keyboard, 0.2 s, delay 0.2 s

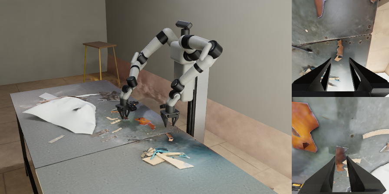R -144 785 1755, 0 100 -4, -74 -2 -67, 30. L 144 753 1564, 0 100 -1, 94 1 35, 47. Camera 829, 0 34 94, 100 0 0

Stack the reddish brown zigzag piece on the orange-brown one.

R> a18 f1 w50 q16 x6 L> x1
